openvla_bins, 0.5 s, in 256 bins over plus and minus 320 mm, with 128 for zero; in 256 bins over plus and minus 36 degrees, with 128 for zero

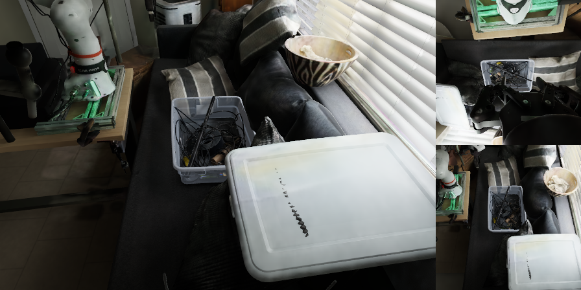R -255 -500 1077, 2 81 59, -10 -58 81, 81. Camera 624, 0 -75 -66

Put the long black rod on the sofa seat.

151 177 144 128 117 121 182
